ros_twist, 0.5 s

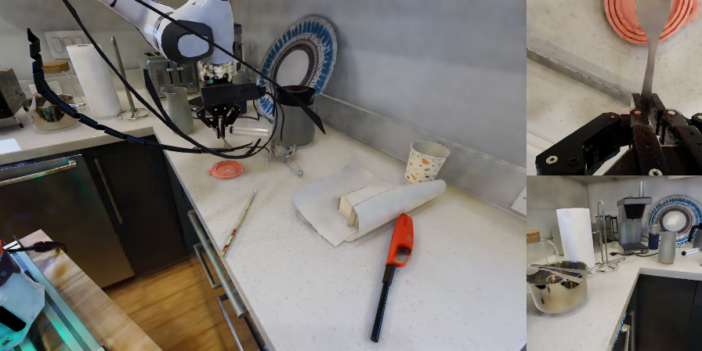R 581 -77 87, 9 15 -98, -84 54 0, 11. Camera 67 -597 405, 68 48 -55, 57 -82 0

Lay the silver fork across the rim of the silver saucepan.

twist: {linear: {x: -0.021, y: 0.071, z: 0.010}, angular: {x: 0.00, y: -0.01, z: 0.00}}
gripper: {position: 0.000}
